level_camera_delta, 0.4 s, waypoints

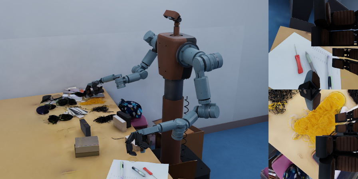R -327 834 2144, 20 95 -24, 58 -31 -75, 55, tips -73 -68 111, -85 -134 118, -62 -147 116, -14 -81 60, 5 -92 53. L 23 787 1227, 13 90 -42, -69 -22 -69, 47, tips -74 75 107, -79 132 114, -56 144 113, -12 83 61, 8 91 52. Camera 893, 0 34 94, 100 0 0

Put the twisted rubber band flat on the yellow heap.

R500490475496485515517t499504503i494489501m495489500r500500500l500500500 L499499500500499499501t501501499i501498500r500500500l500500501
